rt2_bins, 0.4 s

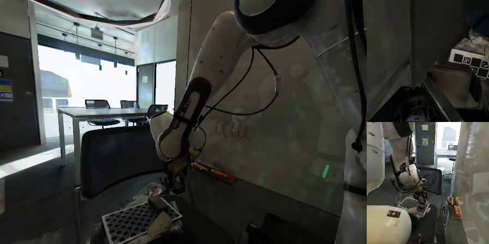R 521 -40 145, -8 -29 -95, 2 96 -29, 50. Camera 105 390 535, 68 -72 -16, -72 -69 6

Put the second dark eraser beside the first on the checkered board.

0 163 188 97 130 136 117 224
